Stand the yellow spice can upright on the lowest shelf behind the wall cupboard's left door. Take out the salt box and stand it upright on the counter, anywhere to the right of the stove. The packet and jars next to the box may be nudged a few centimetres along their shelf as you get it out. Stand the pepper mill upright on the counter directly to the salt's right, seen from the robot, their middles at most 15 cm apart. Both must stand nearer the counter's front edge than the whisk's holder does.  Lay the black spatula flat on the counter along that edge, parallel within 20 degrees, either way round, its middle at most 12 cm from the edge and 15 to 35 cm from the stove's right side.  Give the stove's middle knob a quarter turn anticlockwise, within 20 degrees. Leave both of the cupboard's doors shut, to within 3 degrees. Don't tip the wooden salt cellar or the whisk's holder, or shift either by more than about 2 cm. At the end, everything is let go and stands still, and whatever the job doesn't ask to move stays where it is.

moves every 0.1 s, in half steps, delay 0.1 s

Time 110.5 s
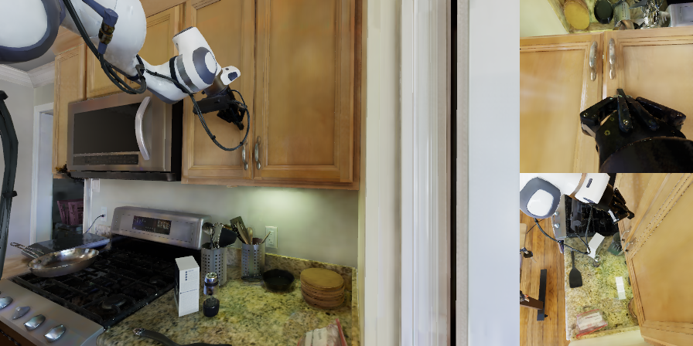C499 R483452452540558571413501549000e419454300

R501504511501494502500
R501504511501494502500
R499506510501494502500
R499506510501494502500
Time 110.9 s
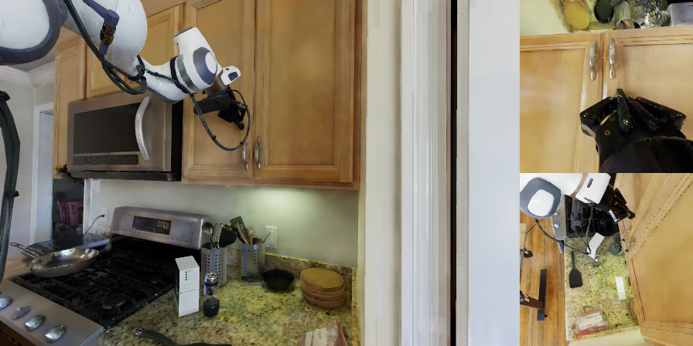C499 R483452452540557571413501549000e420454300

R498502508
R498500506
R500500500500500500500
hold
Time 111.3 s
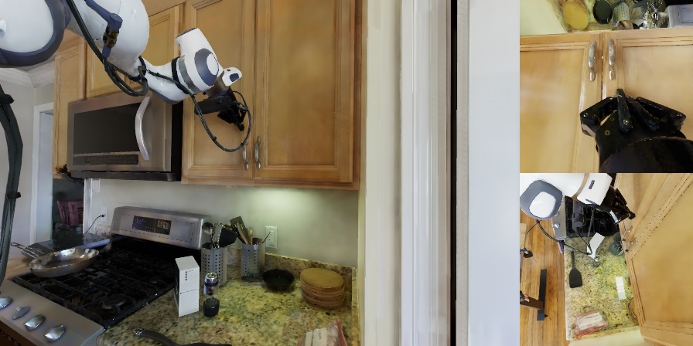C499 R483453453539558572412500547000e420454300

R499500498
hold
R497500495
R497500495
R494500471500500500540
R491500445500500500540
R494504413500502500540
R499510391499502498540
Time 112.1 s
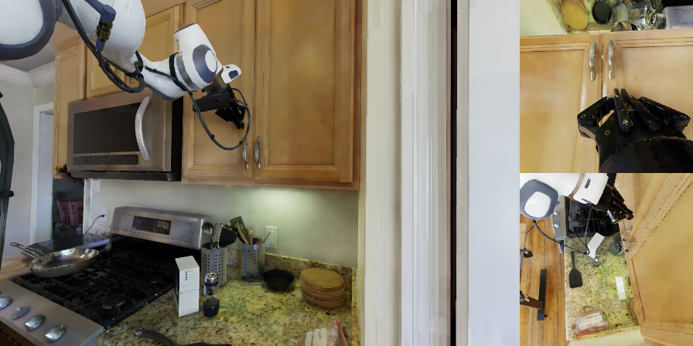C499 R482451449538558572412499547016e420453297

R505518399498502499540
R508522409499500498540
R504524430498500499530
R500524444498500499521
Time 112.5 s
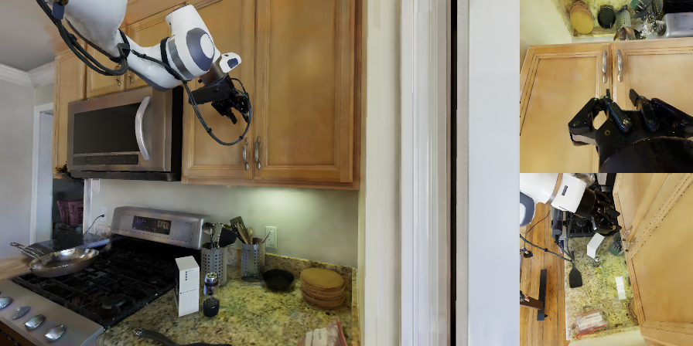C499 R484450436539557572412500547054e420453285

R494522463498500499512
R492522477
R491522487
R493520489495504496500
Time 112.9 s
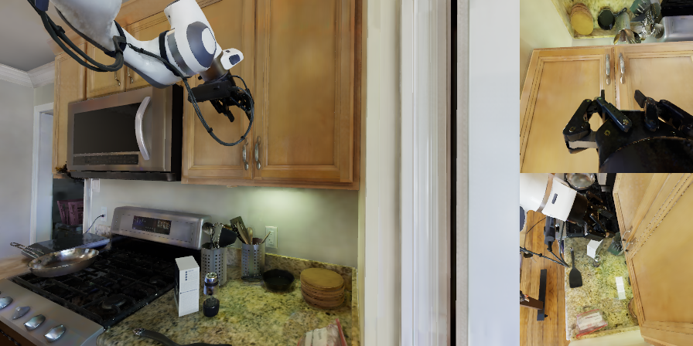C499 R485450431537557574411498546070e422454279

R494518492495504496500
R495518490495504496500
R498516491496504499500
R500512494
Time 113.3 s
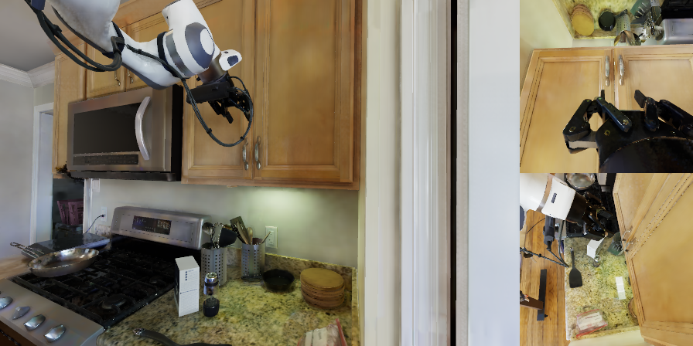C499 R484452430537557573411500546070e422454278

R501506496
hold
hold
hold
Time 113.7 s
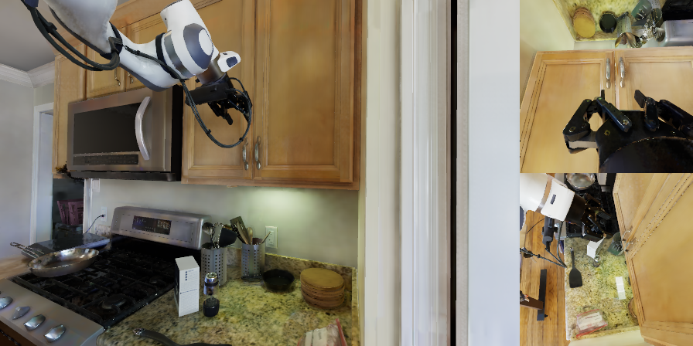C499 R484453430538558572412500547070e421454277

hold
hold
hold
hold
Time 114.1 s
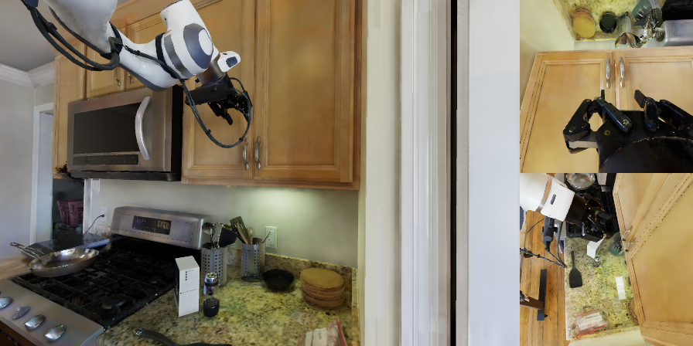C499 R484453430538558572412500547070e421454277

hold
hold
hold
hold
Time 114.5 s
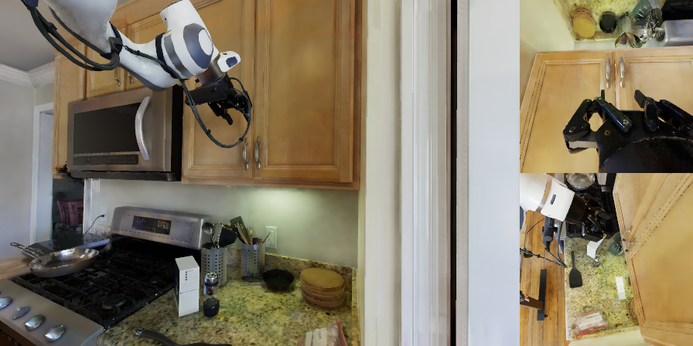C499 R484453430538558572412500547070e421454277

hold
hold
hold
hold
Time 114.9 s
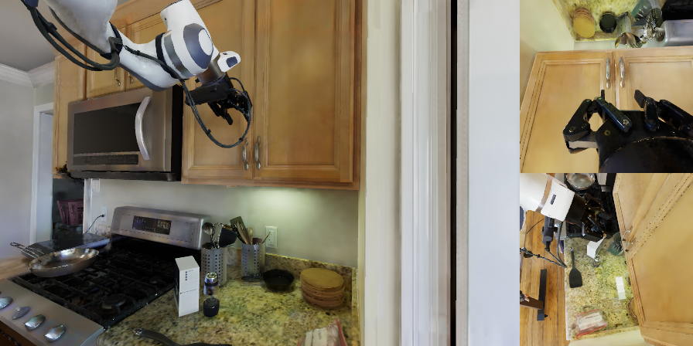C499 R484453430538558572412500547070e421454277

done
